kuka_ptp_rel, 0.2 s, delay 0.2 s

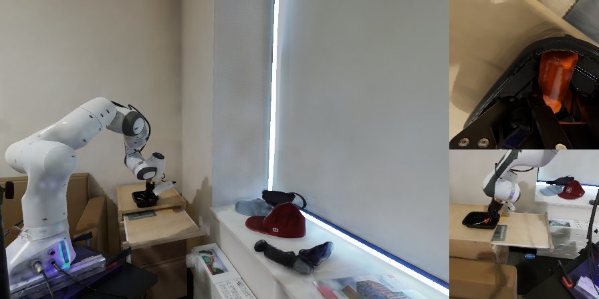R joints 1 55 20 -95 25 163 -101, 684 263 21, 19 42 -89, -98 10 -16, 29. Camera -376 -828 539, 87 47 -13, 47 -88 2

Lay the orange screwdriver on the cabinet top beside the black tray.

PTP_REL {A1 -0.07, A2 -2.78, A3 0.01, A4 -1.74, A5 0.11, A6 -0.85, A7 0.81}
GRIP(0.0)
